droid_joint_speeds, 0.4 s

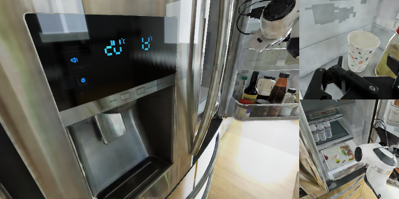R joints 7 -32 -23 -132 -84 109 -90, 399 -370 417, 9 -93 -36, -99 -13 10, 88. Camera 272 547 497, 67 -61 -43, -69 -72 -5

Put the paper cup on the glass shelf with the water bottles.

[0.00, 0.17, -0.07, 0.22, 0.22, -0.03, -0.01, 0.00]
